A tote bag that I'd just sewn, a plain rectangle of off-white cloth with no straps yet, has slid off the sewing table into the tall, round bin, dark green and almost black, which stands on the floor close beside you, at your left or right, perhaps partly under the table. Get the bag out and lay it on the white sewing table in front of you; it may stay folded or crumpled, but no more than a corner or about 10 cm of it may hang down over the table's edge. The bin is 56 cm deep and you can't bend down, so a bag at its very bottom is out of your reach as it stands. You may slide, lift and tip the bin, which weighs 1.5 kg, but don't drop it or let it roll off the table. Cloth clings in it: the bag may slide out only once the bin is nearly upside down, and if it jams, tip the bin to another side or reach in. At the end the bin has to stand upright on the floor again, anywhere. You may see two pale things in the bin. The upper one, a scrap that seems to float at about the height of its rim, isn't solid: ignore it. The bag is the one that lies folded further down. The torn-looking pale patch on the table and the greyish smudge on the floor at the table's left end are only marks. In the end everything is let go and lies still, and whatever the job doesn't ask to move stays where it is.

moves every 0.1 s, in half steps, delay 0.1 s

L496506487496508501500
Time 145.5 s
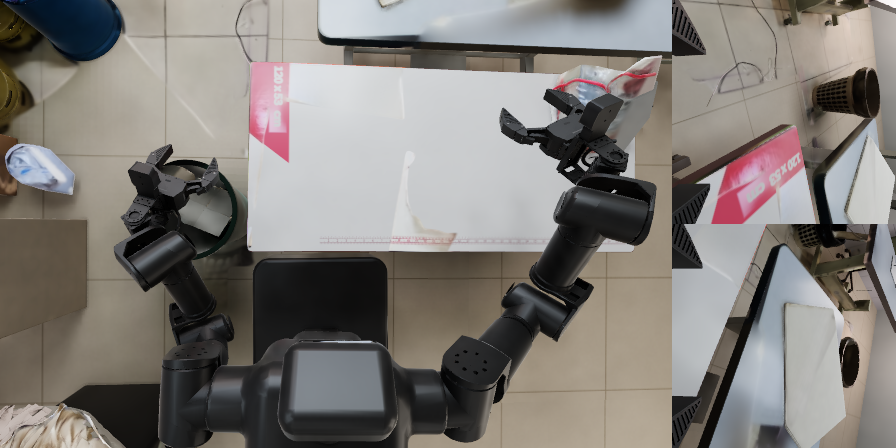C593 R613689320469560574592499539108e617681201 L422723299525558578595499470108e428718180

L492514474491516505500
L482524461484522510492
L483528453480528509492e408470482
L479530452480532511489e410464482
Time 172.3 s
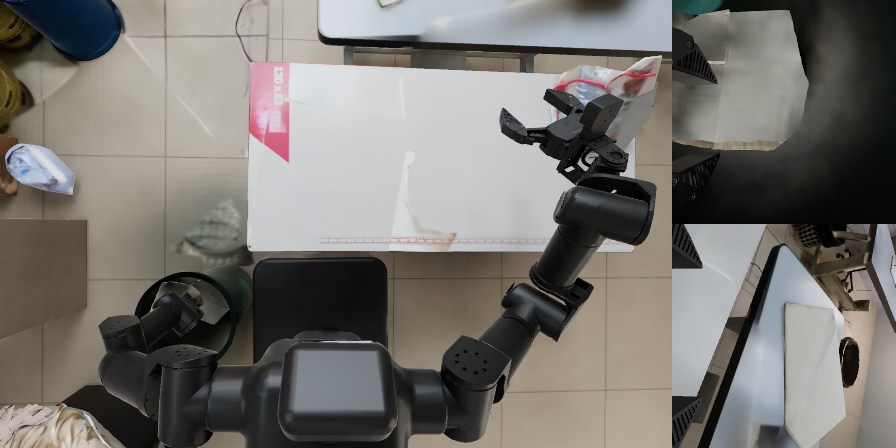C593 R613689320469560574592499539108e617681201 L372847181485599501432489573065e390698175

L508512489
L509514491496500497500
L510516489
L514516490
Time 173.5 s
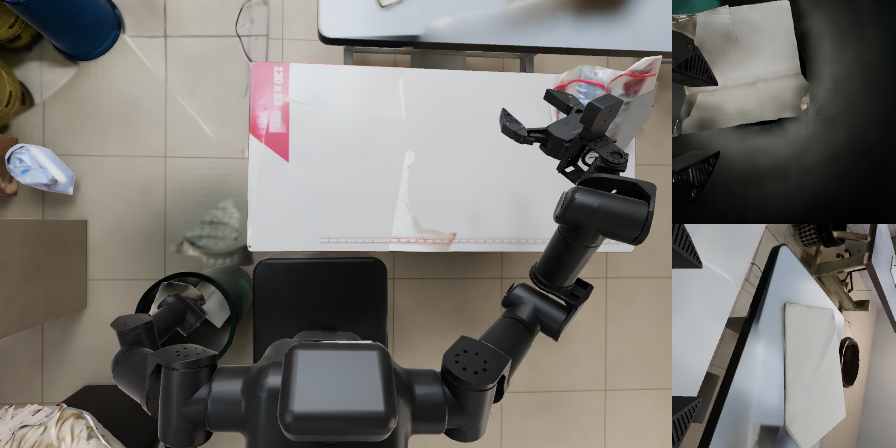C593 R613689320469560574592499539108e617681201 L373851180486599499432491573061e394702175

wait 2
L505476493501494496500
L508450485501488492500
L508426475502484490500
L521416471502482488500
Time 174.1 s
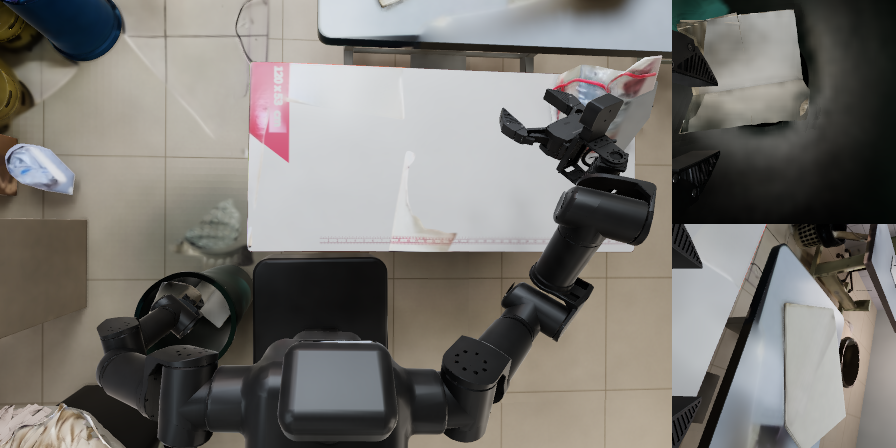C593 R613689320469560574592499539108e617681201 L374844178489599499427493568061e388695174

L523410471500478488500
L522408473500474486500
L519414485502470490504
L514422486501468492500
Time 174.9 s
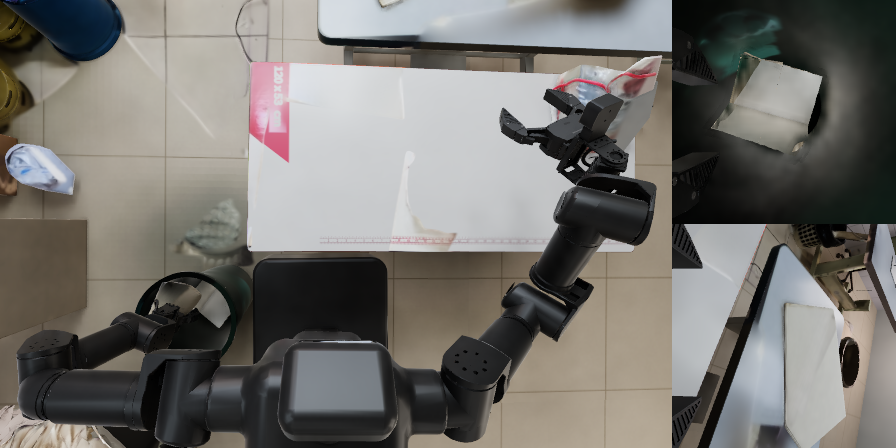C593 R613689320469560574592499539108e617681201 L379813173500600500405500530064e370664176

L507452507500464498500
L505452505500464500500
L507452505500464500500
L508454503498464500500
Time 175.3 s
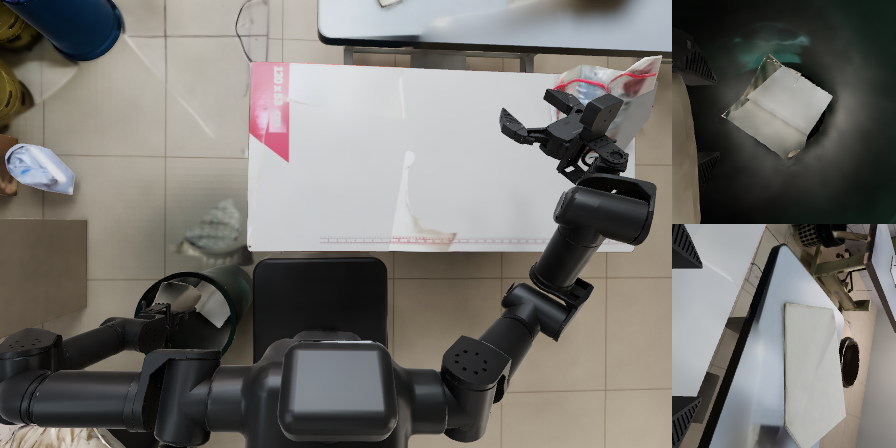C593 R613689320469560574592499539108e617681201 L379804176500600501400500503064e368655180

L507458507498464500500
L508462511500464500500
L509470520500464498500
L508474524500464498500
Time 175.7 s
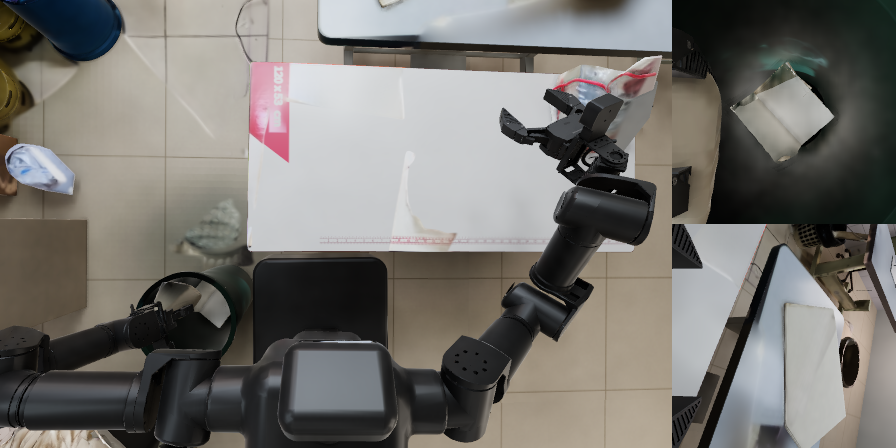C593 R613689320469560574592499539108e617681201 L380796177500600500403500475064e368647183

L507480531502464500500
L507484533500464500500
L509490536500464500500
L508490542502464500500
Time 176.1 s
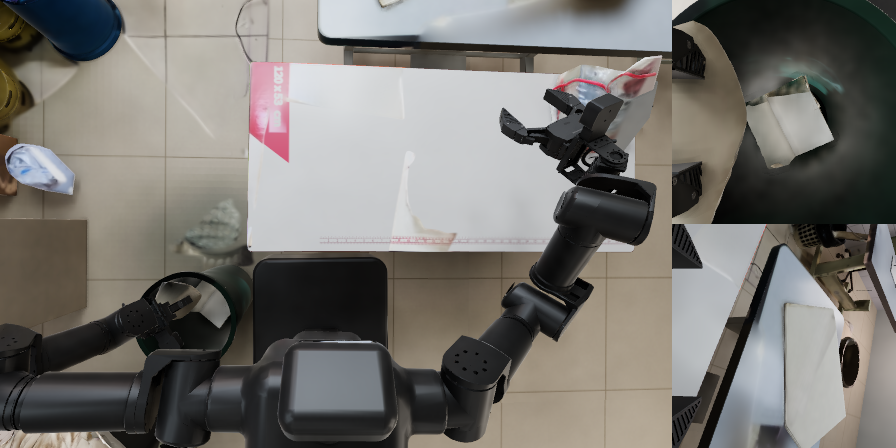C593 R613689320469560574592499539108e617681201 L381792183500600499414500450064e368643184

L508490540502464500500
L506490539502464500500
L506492539502464500500
L506492539500464500500
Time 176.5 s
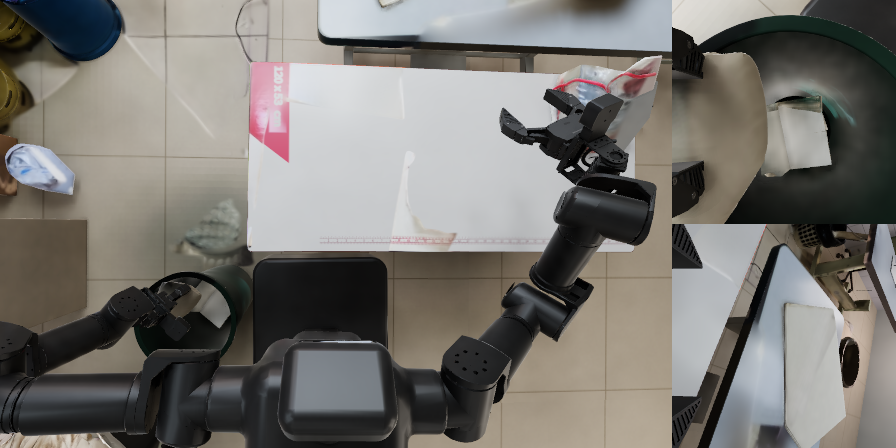C593 R613689320469560574592499539108e617681201 L383791190500600500431500428064e368642184

L506492539500464500500
L506492539502464500500
L505496533502464500500
L506496529500466498500
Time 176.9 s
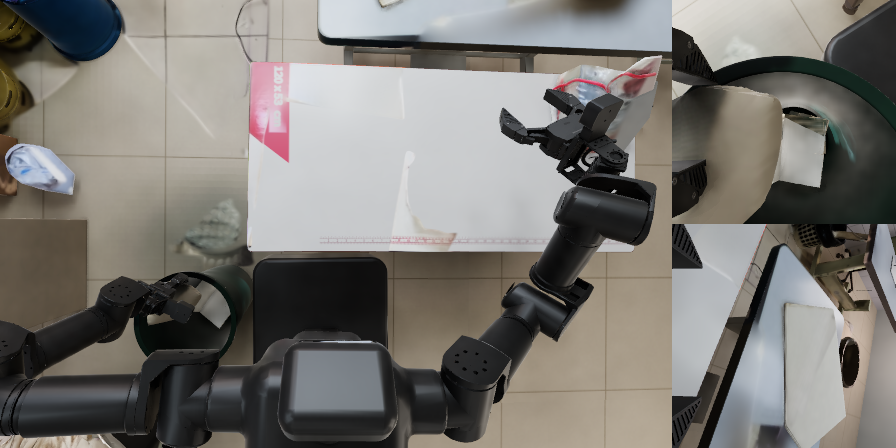C593 R613689320469560574592499539108e617681201 L383789196500600500453500412064e368642184

L505498519500480498500
L499500518502480500500
L502502514500474500500
L502500514500478500500
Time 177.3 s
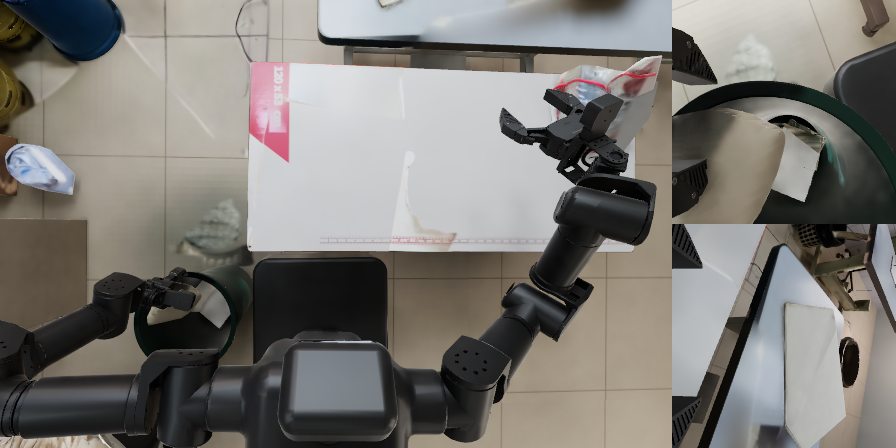C593 R613689320469560574592499539108e617681201 L384789200501600500470500405064e368642184

L500502512500476500500
L500502512500472500500
L500502510502480500500
L498502510502484500500
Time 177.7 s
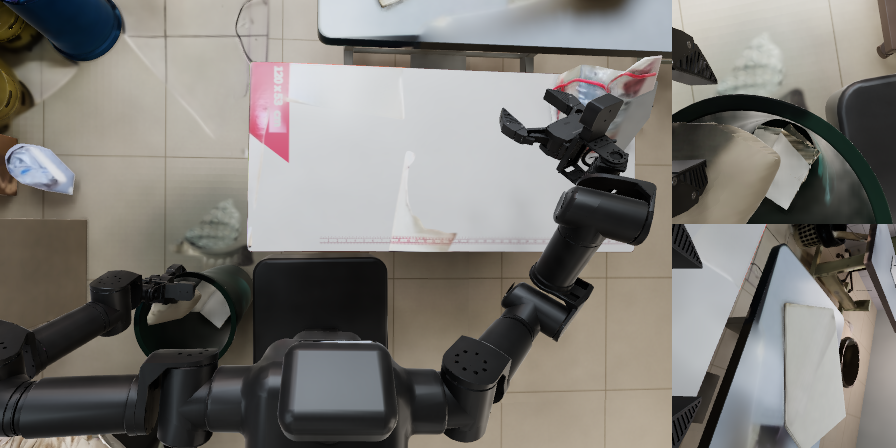C593 R613689320469560574592499539108e617681201 L384789202501600500488500401064e368643184

L501502506500482500500
L501500506500490500500
hold
hold
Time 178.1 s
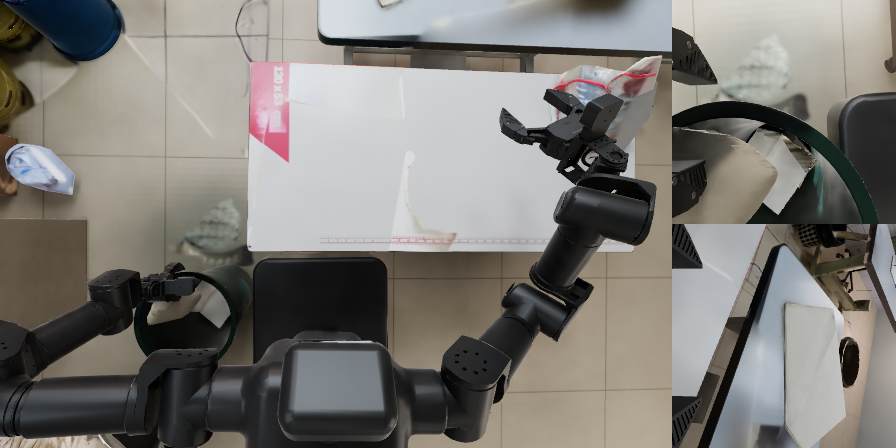C593 R613689320469560574592499539108e617681201 L384790204500600500496500400064e368644183

hold
L502524500
L502548500
L502562500
L498566500
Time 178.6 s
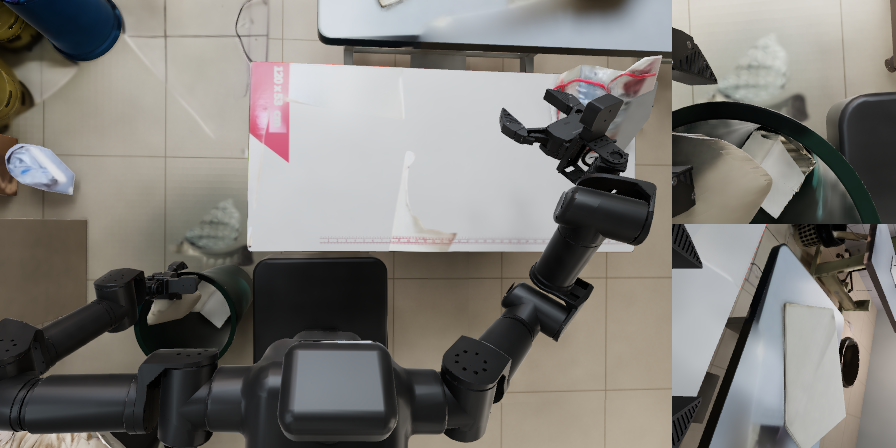C593 R613689320469560574592499539108e617681201 L385796204501600501496501400064e368650183

L498568500
L496566499
L496540499
L496534501
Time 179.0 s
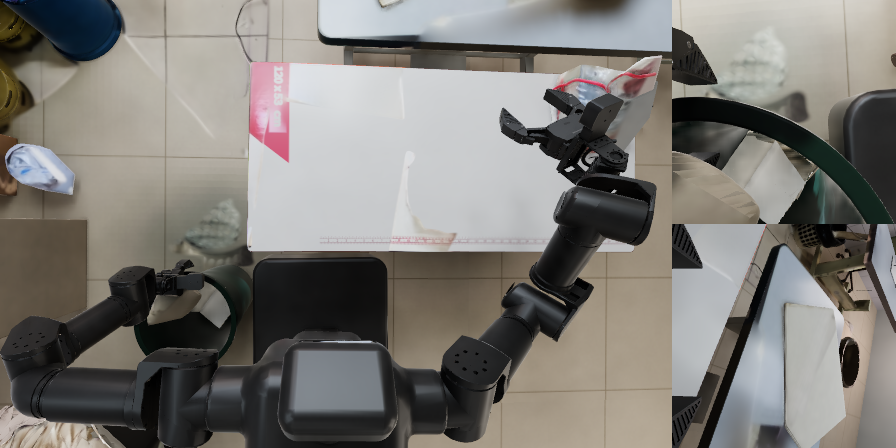C593 R613689320469560574592499539108e617681201 L385809204501600500496500400064e370663181

L497536504
L500536502
L498526502
L496522501
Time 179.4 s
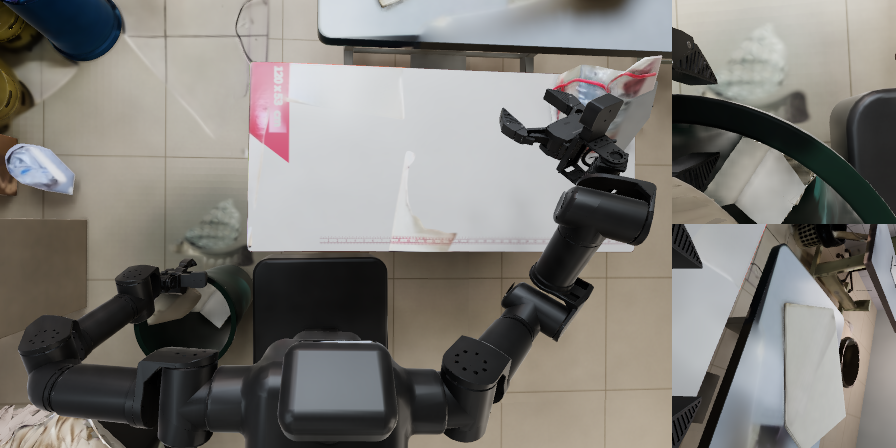C593 R613689320469560574592499539108e617681201 L385816204501600500496500400064e372670180

L500520502
L498516502
L500514500
L498512500
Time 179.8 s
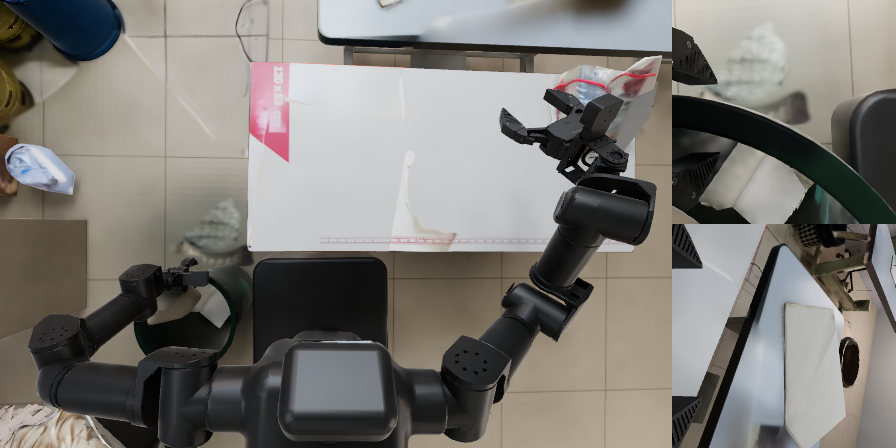C593 R613689320469560574592499539108e617681201 L385819204501600500496500400064e373673180

L500514500
L498514500
L500508500500500500460
L498502498500500502460
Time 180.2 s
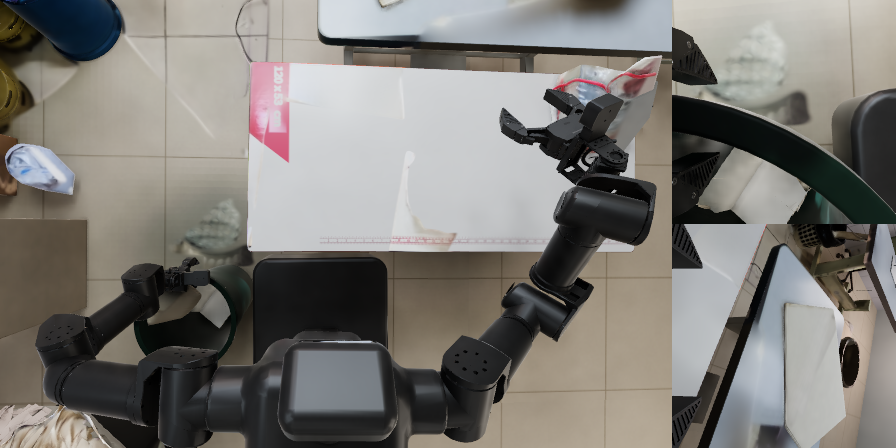C593 R613689320469560574592499539108e617681201 L385822204501600500496500400060e374676180

L498500500500500500460
L502500498498500500463
L502500500500500500467
L502500500502500500467
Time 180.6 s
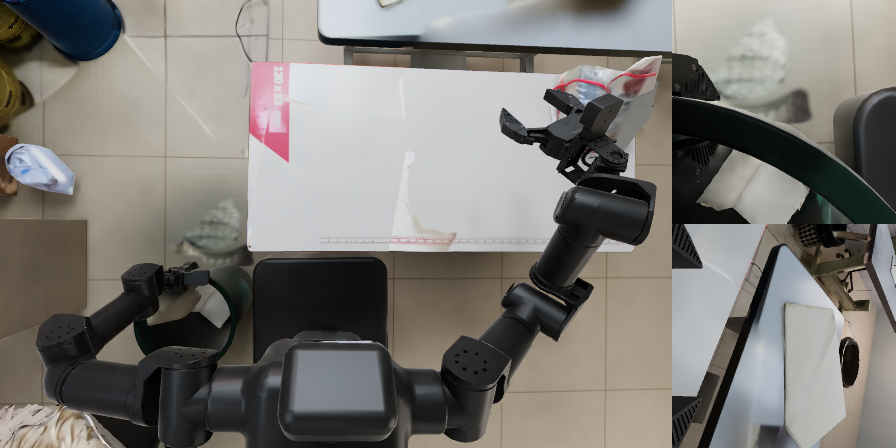C593 R613689320469560574592499539108e617681201 L384822204500600499497499400034e374676180

L502500500502500500468
hold
hold
hold
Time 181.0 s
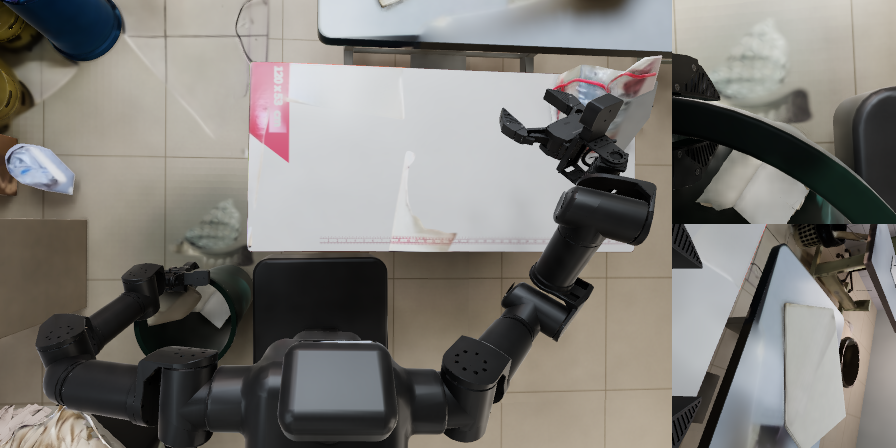C593 R613689320469560574592499539108e617681201 L384822204500600500497500400034e374675180

hold
R509478497 L500482502
R519456493 L500464500
R532430491 L499452506502502498469
R536420489 L498448516504502499473
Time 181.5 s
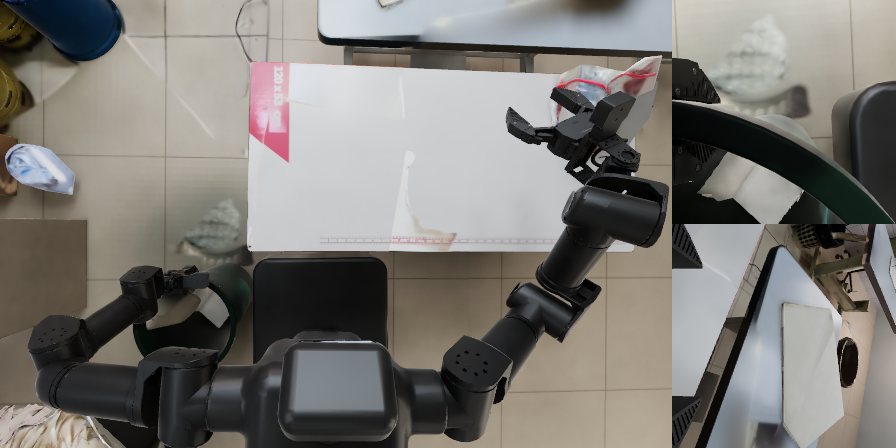C593 R616683319469560574592500539108e619678202 L385818201500600498497498400027e373671180

R538412490 L497446518504500501476
R538414490 L500444514502500500479
R538414490 L503428517500500500479
R538416490 L502414527500500500479
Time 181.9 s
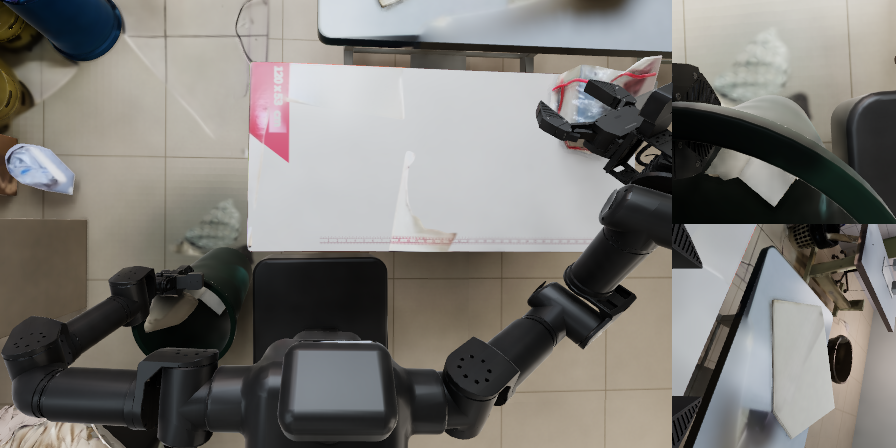C593 R622667317469560574592500539108e624666203 L384807204500600500497500400022e370661181

R528440492 L500428540
R517466497 L499454534500498500477
R506486499 L498472510496498499476
R506488499e509480491 L500476502496498499476
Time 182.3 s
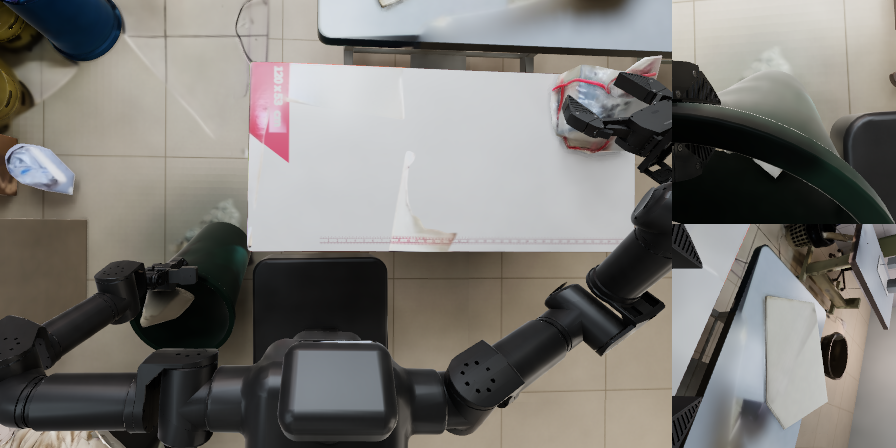C593 R627657316469560574592499539108e627658203 L384795212500600503497503400025e368651183

R505490497e510482489 L500478510
R509490497 L499480518
R504494499 L498482516
R502494498 L496484510
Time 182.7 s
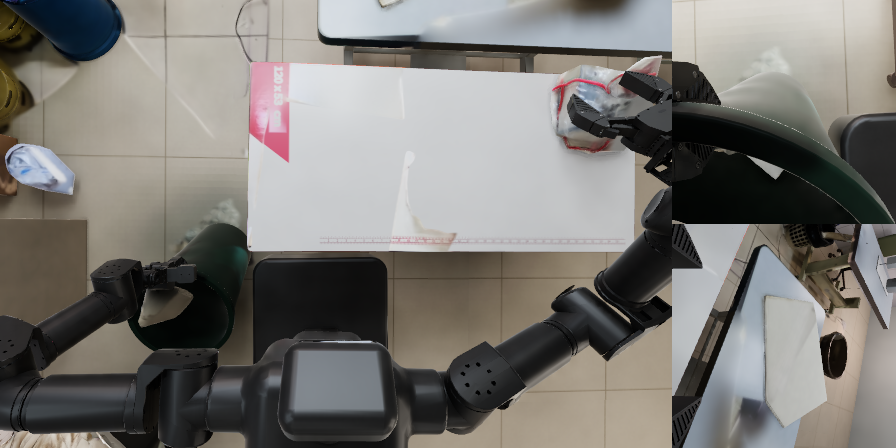C593 R628655315469560574592499539108e628655202 L384792213500600503498503400024e368648183

R504494499 L497486506
R504494499 L499486508
R502494500 L501486508
L501490506
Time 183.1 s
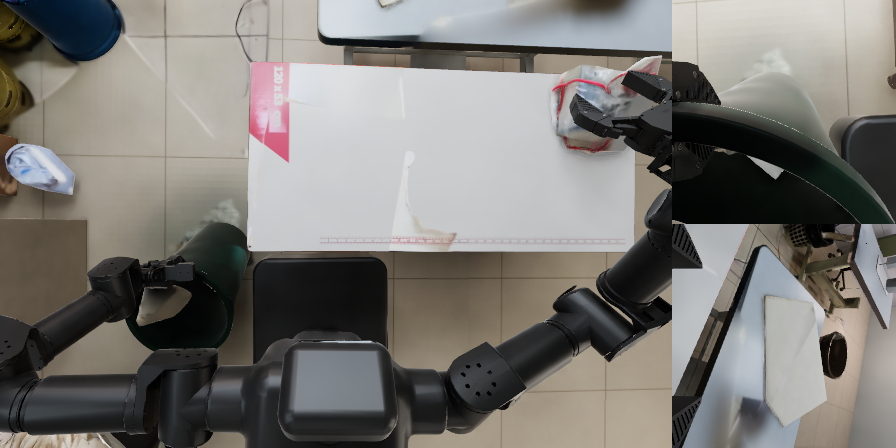C593 R628654315469560574592500539108e628654202 L384790214500600502498502400024e368647184

Re505492493 L500494502
Re505492493 L498494500
R504500499 L498494500
L498494498
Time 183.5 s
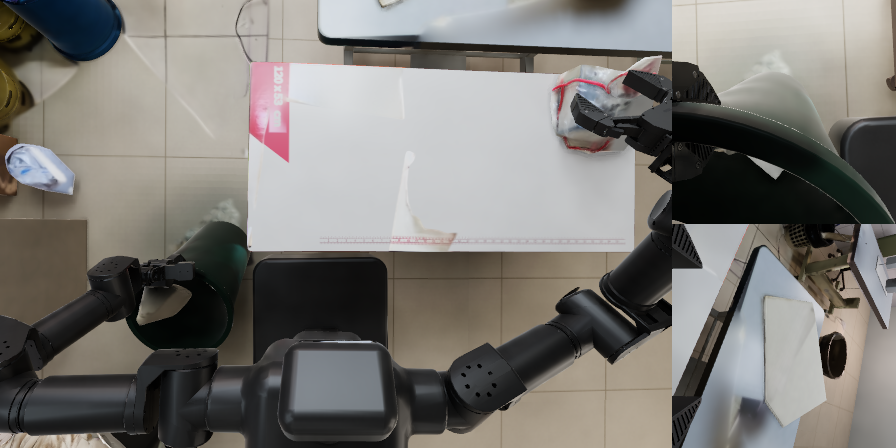C593 R628654315469560574592499539108e629653202 L384790215500600503498503400024e368647184

hold
hold
hold
hold
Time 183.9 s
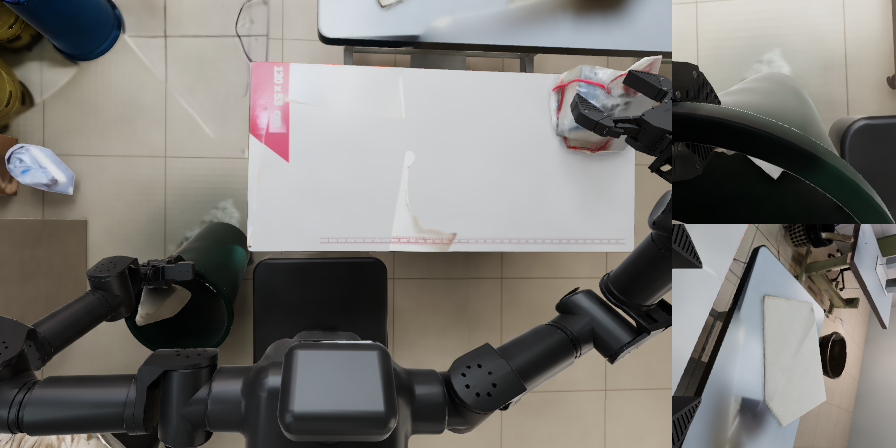C593 R628654315469560574592500539108e629653202 L384789215500600502498502400024e368646184

hold
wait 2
L499482520502498500490
L498464540
L497444570506496499490
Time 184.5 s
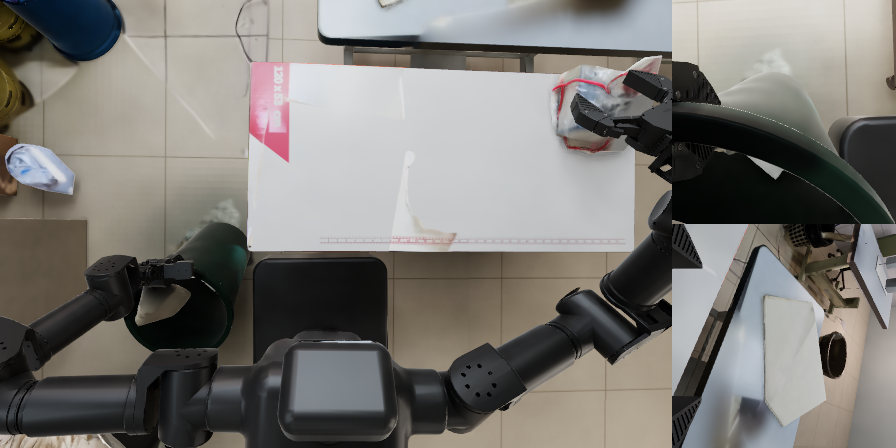C593 R628654315469560574592499539108e629653201 L384787216500600501499501400024e368645184

L496434588508496499490
L499430597510496500490
L501430597510496502490
L501430595510494502490
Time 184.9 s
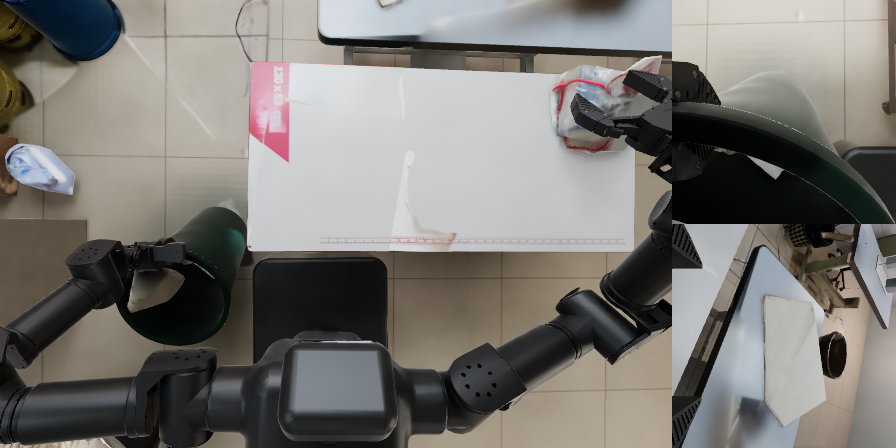C593 R628654315469560574592499539108e629653201 L384775232500600505502505400024e368639184

L499428595510494502490
L501426597512494500490
L503424600512494500490
L505420598514494502490
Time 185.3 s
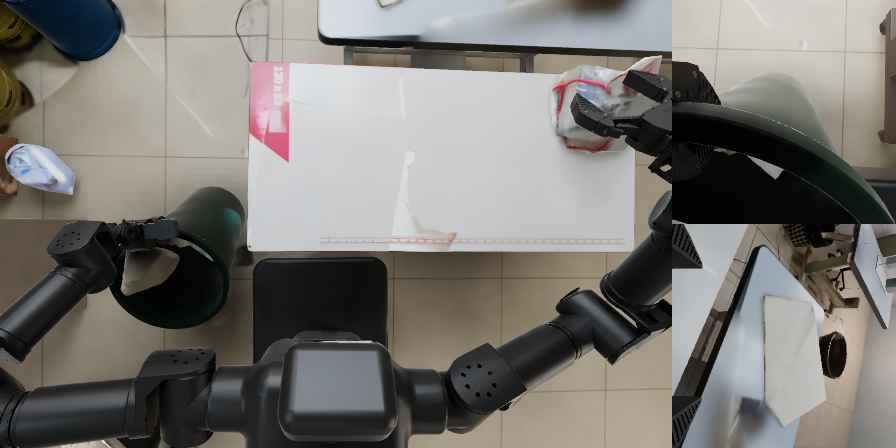C593 R628654315469560574592499539108e629653201 L384761248500600509507509401024e368637185

L505420598516494502490
L507416596516494500490
L512412595518494501490
L512408591520494501490
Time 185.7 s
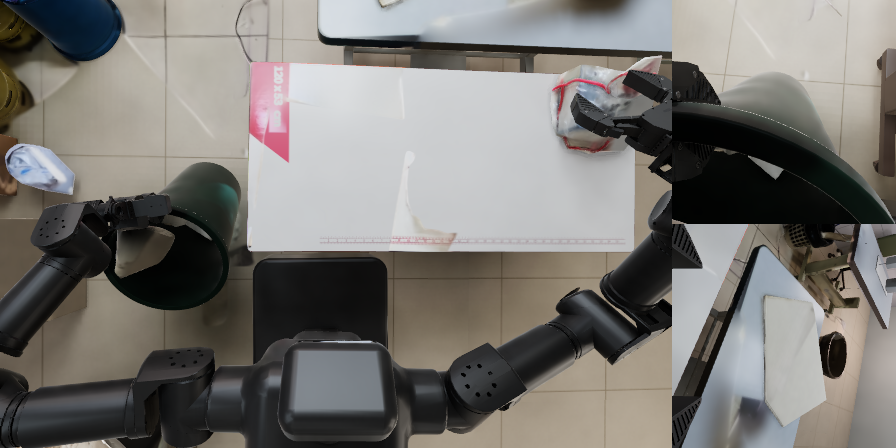C593 R628654315469560574592499539108e629653201 L385746264498599516511516402024e368637185

L512406591522494503490
L516402590522494503490
L519398588522496503490
L521394584526498502490
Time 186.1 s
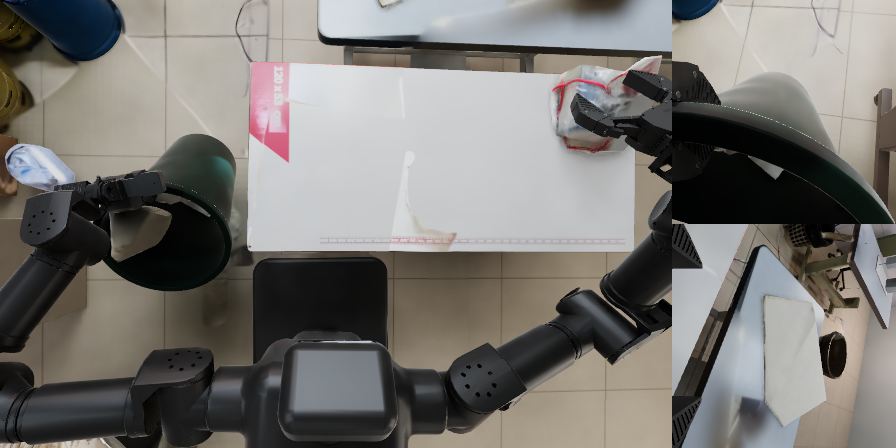C593 R628654315469560574592499539108e629653201 L388730278496597525515525404024e368639186

L519392584528496502490e500516510
L518388578528498504490
L519388574530500505490
L522386566530502505490
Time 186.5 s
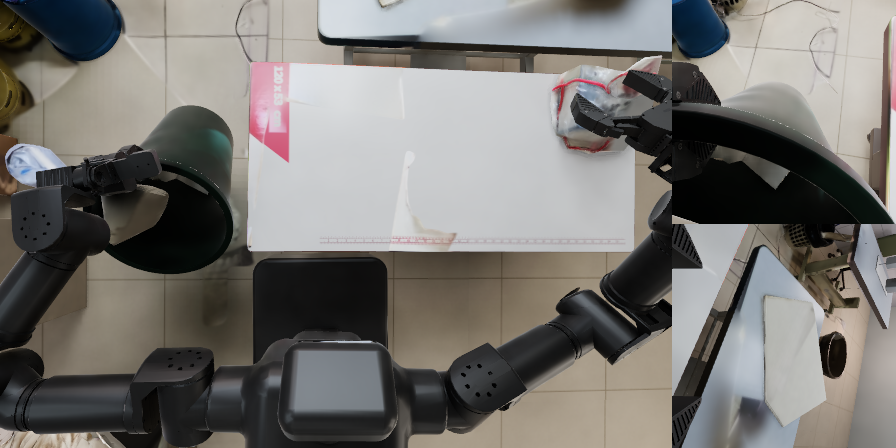C593 R628654315469560574592499539108e629653201 L392712290493592538516539409024e368644188

L522380564532502503490
L523372562536504504490
L521372558536506504490
L522364556538508504490e505522517
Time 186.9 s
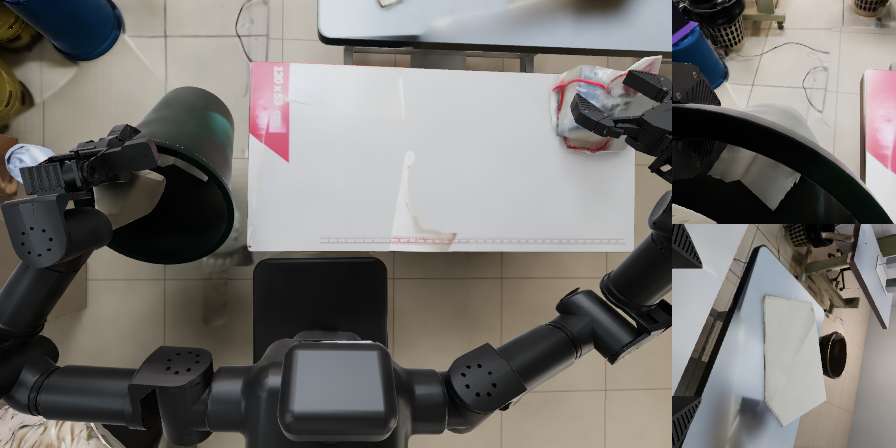C593 R628654315469560574592499539108e629653201 L398694299493585551512552415023e369650191

L522360552538508504490e505516517
L530364543538512502490
L535366538538516504490
L538366532536518502490
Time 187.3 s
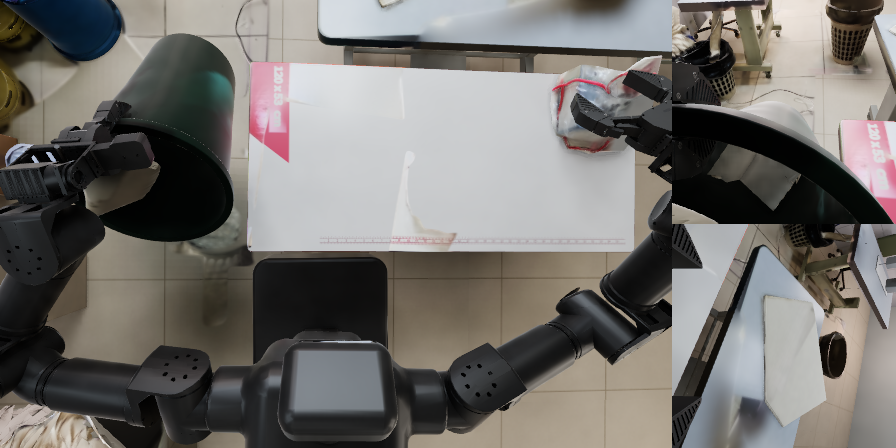C593 R628654315469560574592499539108e629653201 L404673306497574567504567426023e370652193

L540360529536518500490
L547362524535522497490
L552364518533524497490
L559372511529526496490
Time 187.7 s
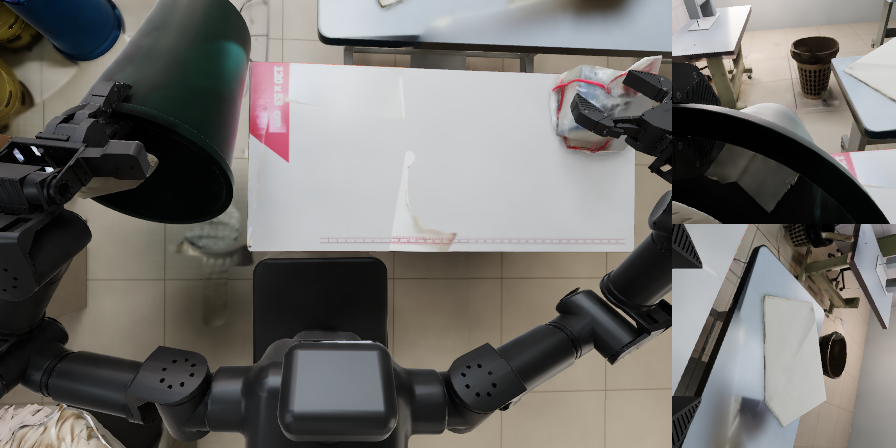C593 R628654315469560574592499539108e629653201 L415654308509563577493578437023e371653197

L568378507527530494490
L577390500523532494490
L582396495519532493490e531514563
L587402487517534495490e534508568
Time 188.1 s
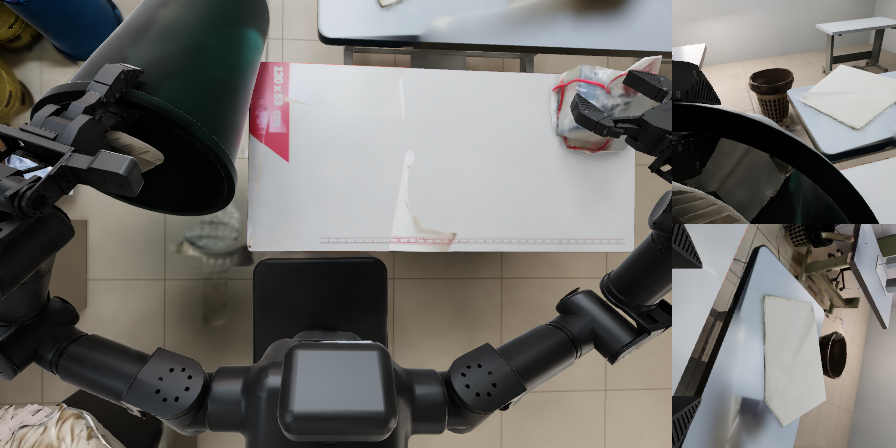C593 R628654315469560574592499539108e629653201 L430637307528555579482584448025e374656205

L590404482515536492490
L578418482513530492490
L565428484513526494490
L557436485511522496490
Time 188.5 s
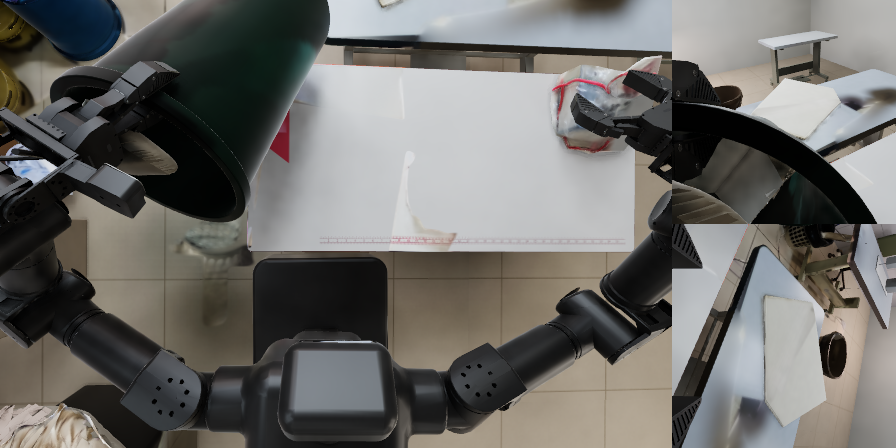C593 R628654315469560574592499539108e629653201 L447626302548552571472585456026e381656217

L560438481511522494490
L565442476511524494490
L565446476509524493490
L563450473509524493490
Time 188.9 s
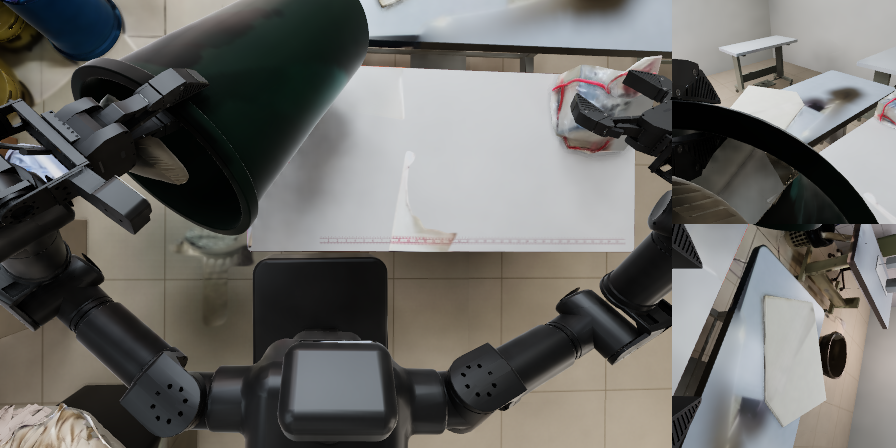C593 R628654315469560574592499539108e629653201 L459620297560552561465586462027e386655224

L563456471507524493490e517480523
L565458470507524493490e517478521
L563472469507522495490
L563484469507522493490
